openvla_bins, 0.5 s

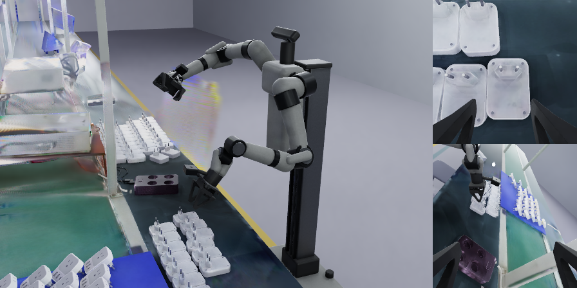R -191 -218 1949, 20 50 -84, -71 -52 -48, 89. L -79 204 1609, -60 80 7, -34 -33 88, 53. Camera 819, 0 -94 -34

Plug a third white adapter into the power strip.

128 128 128 128 128 128 255 101 159 130 127 125 129 152
